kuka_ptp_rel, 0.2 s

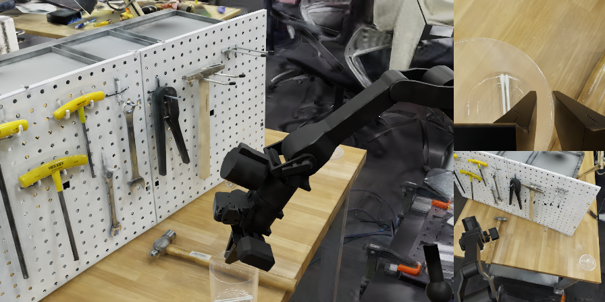R joints 39 129 90 -22 1 0, 417 332 87, 39 30 -87, 62 -78 1, 10. Camera 13 972 731, 47 -73 -49, -84 -54 0

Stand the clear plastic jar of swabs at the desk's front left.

PTP_REL {A1 0.00, A2 -0.14, A3 -0.24, A4 0.17, A5 0.00, A6 -0.10}
GRIP(37.4)
